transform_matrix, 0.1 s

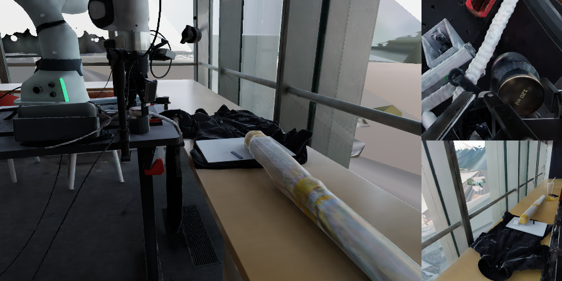R 232 -213 172, 0 0 -100, 63 -78 0, 50. Camera 243 -1041 357, 23 92 -32, 97 -24 1
matrix: 0.778 0.628 0.001 0.232 0.628 -0.778 0.000 -0.213 0.001 0.001 -1.000 0.172; gripper: 0.050

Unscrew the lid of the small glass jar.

matrix: 0.783 0.622 -0.001 0.234 0.622 -0.783 0.002 -0.211 0.000 -0.002 -1.000 0.172; gripper: 0.009
